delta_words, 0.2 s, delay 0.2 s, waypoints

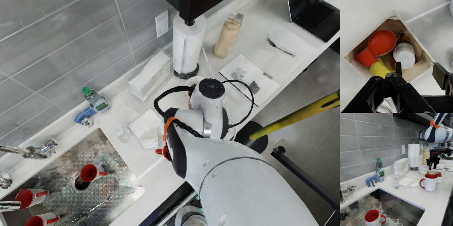R 108 726 205, 0 100 0, -97 0 -25, 51. Camera 849, 0 94 33, 100 0 0

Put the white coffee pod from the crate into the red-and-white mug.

R right 6 down 6 away 9 tipaway 0 close 1
